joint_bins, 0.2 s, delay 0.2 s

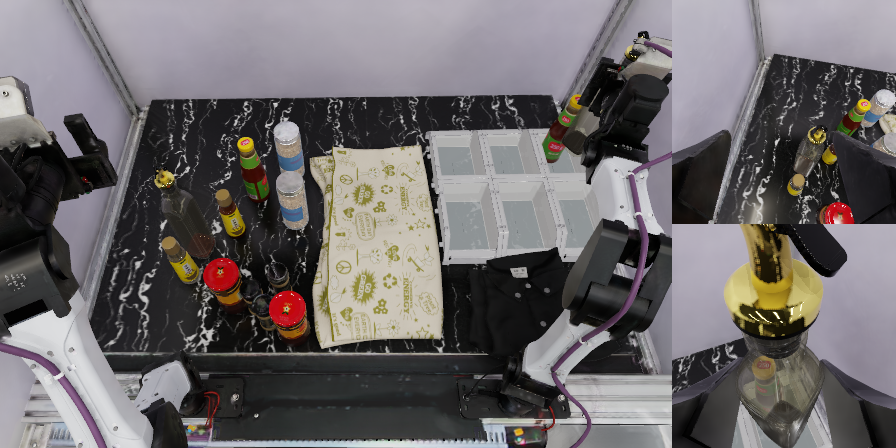R joints -21 99 78 16 0 1, 513 -503 297, 93 -36 -7, -37 -93 -1, 63. L joints 25 57 100 -55 13 3, 230 380 462, 96 21 -20, 22 -98 1, 86. Camera -177 6 953, 51 2 -86, 0 -100 -2

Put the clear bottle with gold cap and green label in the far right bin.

127 128 127 129 126 128 67 128 128 128 128 128 128 255
